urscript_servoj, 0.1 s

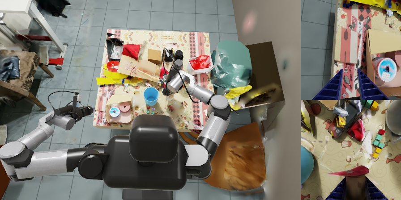R joints -78 -49 76 -82 -80 67 -64, 449 -150 55, 15 10 -98, 45 -89 -2, 31. L joints 61 97 30 -124 87 18 63, 306 372 111, 51 -24 -82, 5 -95 31, 29. Camera 13 -11 1206, 31 0 -95, 3 -100 1
servoj([-1.3587, -0.8475, 1.3241, -1.4281, -1.3948, 1.1745, -1.1160]) # right
rq_move(177) # right
servoj([1.0604, 1.6989, 0.5165, -2.1678, 1.5110, 0.3145, 1.1076]) # left
rq_move(185) # left

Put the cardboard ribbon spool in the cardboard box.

servoj([-1.3743, -0.8789, 1.2736, -1.5158, -1.3913, 1.2358, -1.0729]) # right
rq_move(206) # right
rq_move(187) # left
